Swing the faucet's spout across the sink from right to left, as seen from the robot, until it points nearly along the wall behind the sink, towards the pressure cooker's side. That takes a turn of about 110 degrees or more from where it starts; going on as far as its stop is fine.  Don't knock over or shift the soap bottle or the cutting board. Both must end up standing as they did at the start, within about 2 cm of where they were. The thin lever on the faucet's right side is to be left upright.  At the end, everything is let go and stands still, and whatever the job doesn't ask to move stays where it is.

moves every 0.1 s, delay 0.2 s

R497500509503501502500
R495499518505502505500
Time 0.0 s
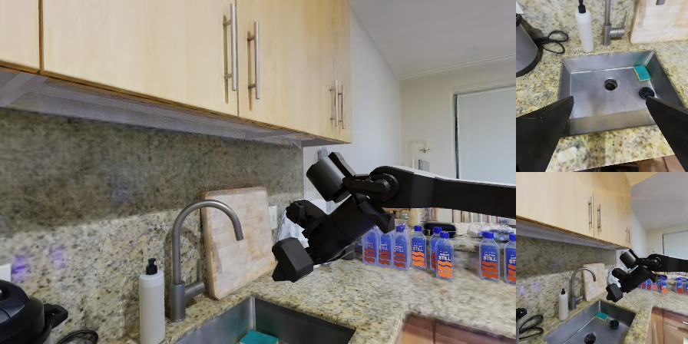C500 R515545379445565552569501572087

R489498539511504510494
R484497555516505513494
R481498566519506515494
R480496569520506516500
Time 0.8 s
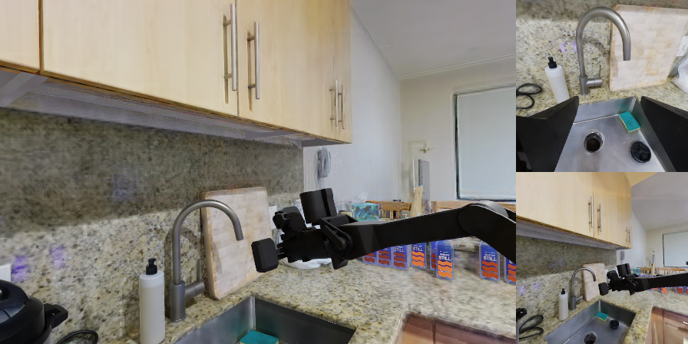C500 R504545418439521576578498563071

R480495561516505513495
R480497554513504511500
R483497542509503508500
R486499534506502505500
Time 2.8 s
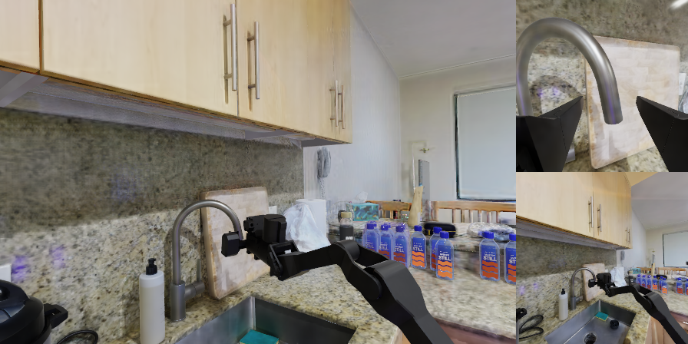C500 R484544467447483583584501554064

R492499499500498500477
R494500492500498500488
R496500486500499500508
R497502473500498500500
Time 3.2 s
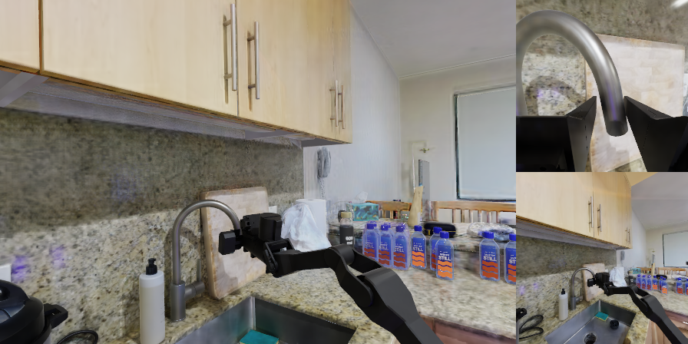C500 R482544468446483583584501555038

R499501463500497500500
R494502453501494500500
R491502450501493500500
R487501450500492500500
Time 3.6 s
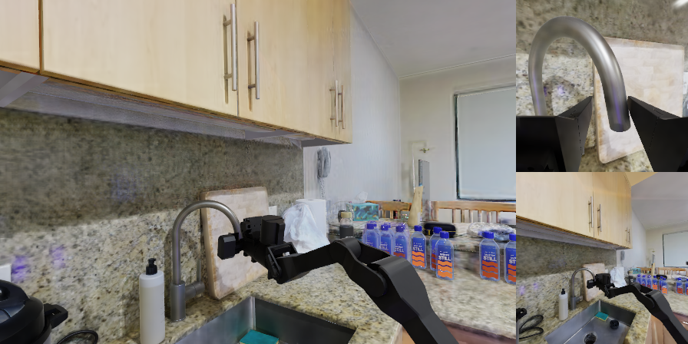C500 R482544456445483581582501557041

R481501450500491500500
R477502452500491500500
R500500500500500500500
R500500500500500500500
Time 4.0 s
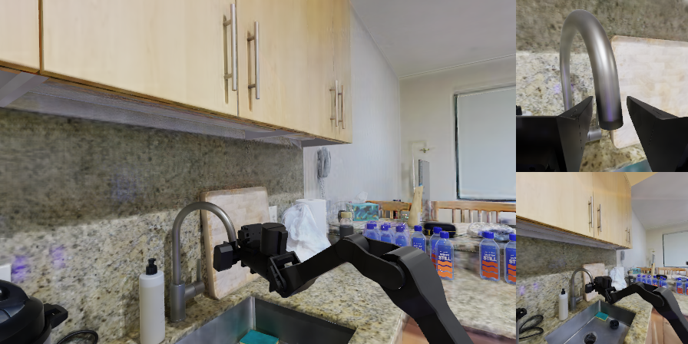C500 R480549445440486579579502561040

R505500503
R499504493
R496499496
hold
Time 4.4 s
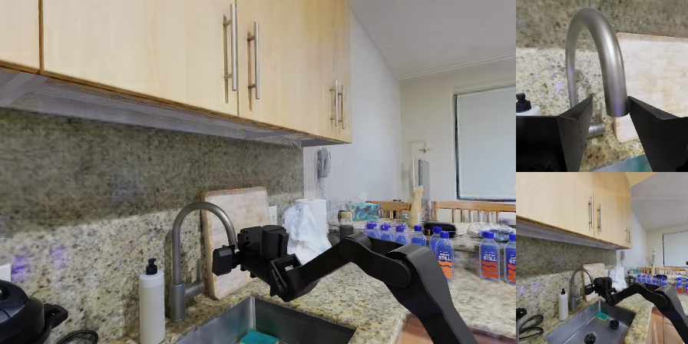C500 R479549442439486578578502562040

hold
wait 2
R498495496501499501500
R497490494
R493490486502497501500
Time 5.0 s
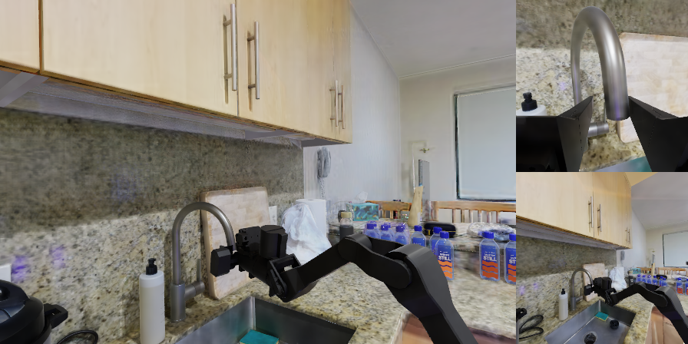C500 R478549441438485577577502563040

R490490480502496501500
R487494474502495501500
R482496469501494501500
R480499468501493500500
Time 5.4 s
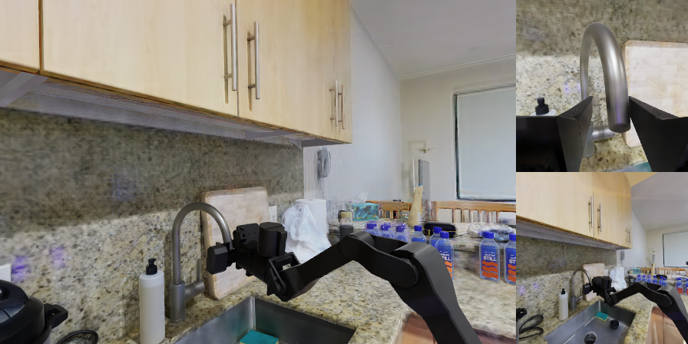C500 R475545436435483574575502566040

R478500469500493500500
R477500472500493500500
R476501473500493500500
R474500475500493500500
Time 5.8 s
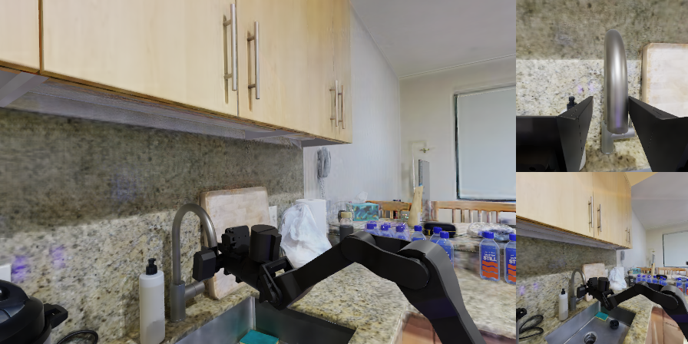C500 R467544423429482568569501573040

R472500476500493500500
R470500477500494500500
R469501480500494500500
R468500482500494500500
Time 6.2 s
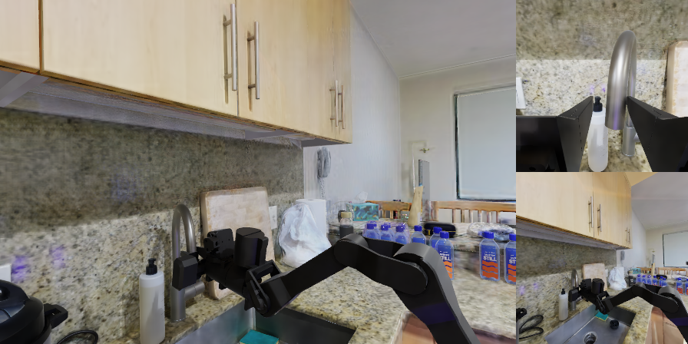C500 R456544414423482561562501579040

R468501483500494500500
R466499486500494500500
R464499489500495500500
R464499494500496500500
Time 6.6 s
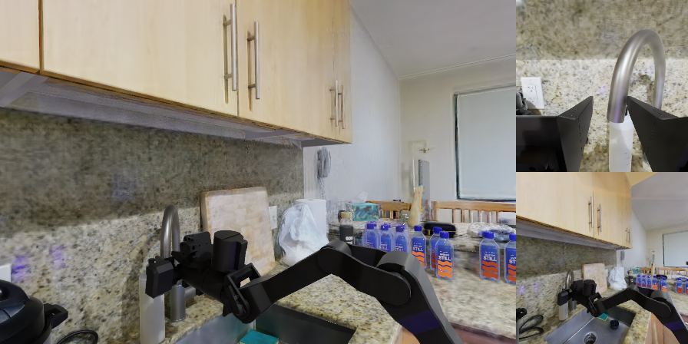C500 R444544407418481555555501583040

R464500497500496500500
R467500501
R469501504500498499500
R475500504
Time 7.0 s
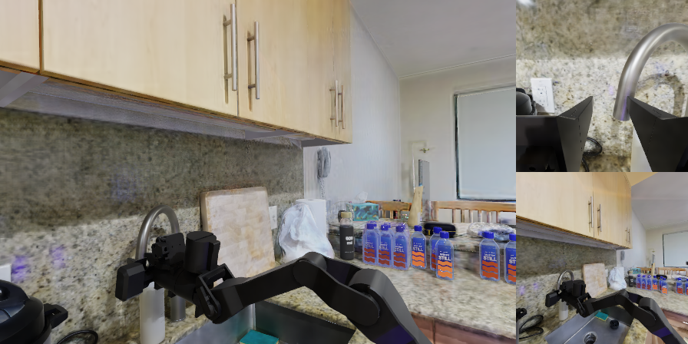C500 R429544404415481550550501586040

R481500505
R488501504
R492500502
R496502502
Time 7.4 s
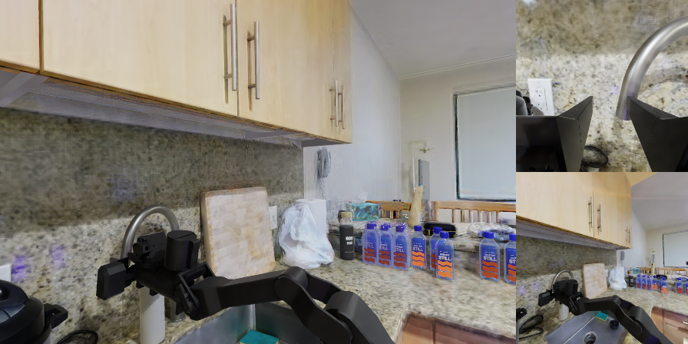C500 R420544406414482548549501587040

R498502501
hold
hold
hold
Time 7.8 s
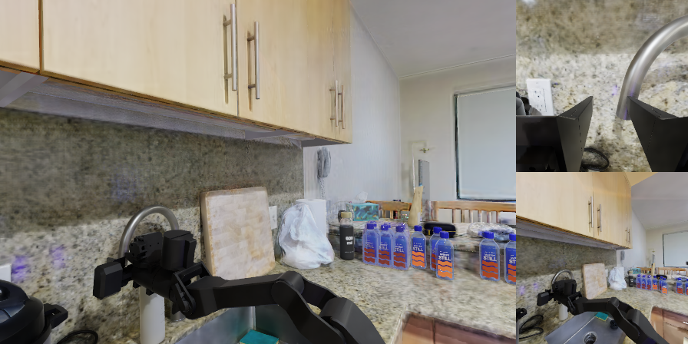C500 R418544407414482548549501587040

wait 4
R508499496
R515499492
R530500482499499500540
R542499475500499501540
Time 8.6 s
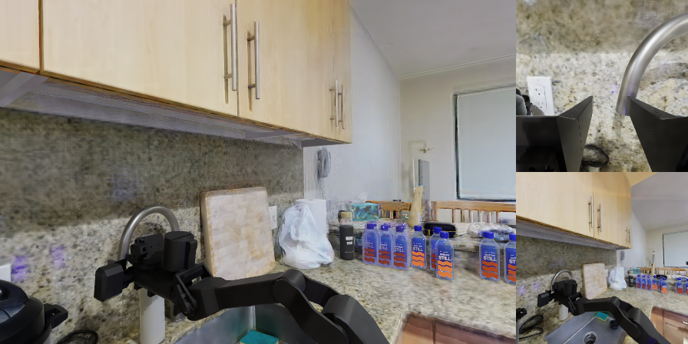C500 R420545406414483548549501587040

R548500473500500501533
R548498473500500501511
R536499481
R523499487
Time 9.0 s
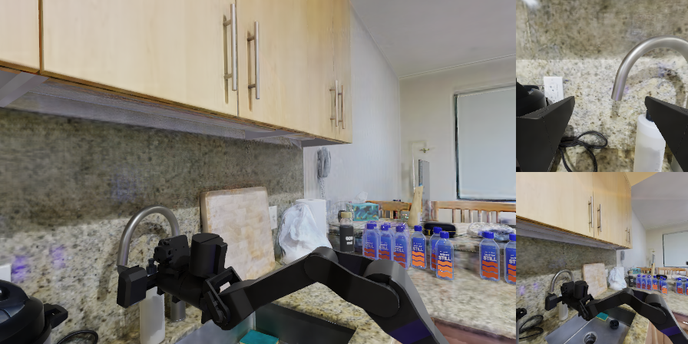C500 R436544396414482548549501587085

R510499494
R503499498
hold
hold
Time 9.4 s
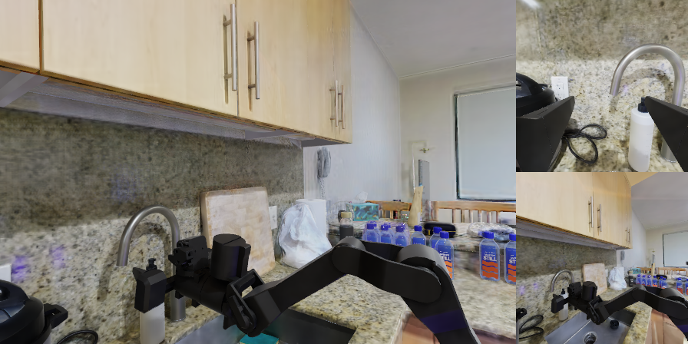C500 R445543392414482548549501587085

hold
hold
hold
hold
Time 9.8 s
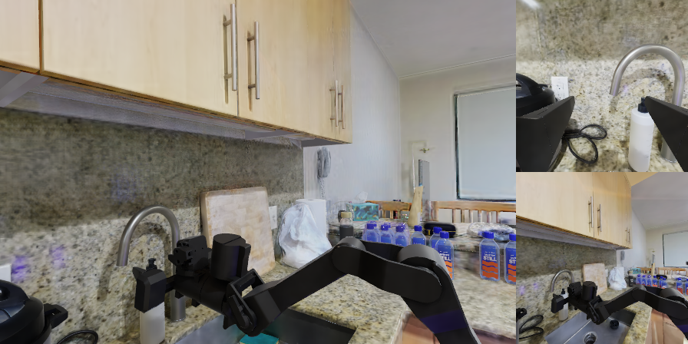C500 R445543392414482548549501587085

hold
hold
hold
hold
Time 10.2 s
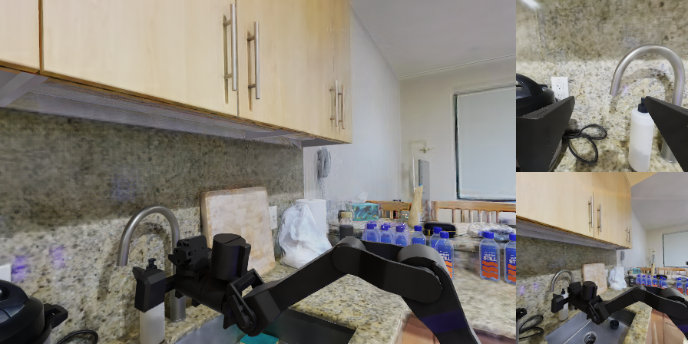C500 R445543392414481548549501587085

hold
hold
hold
hold
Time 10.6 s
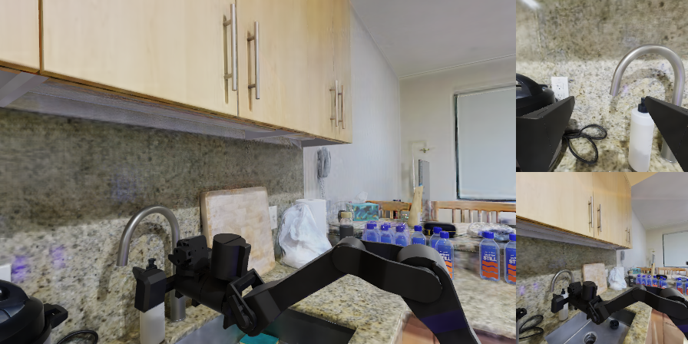C500 R445543392414481548549501587085

done
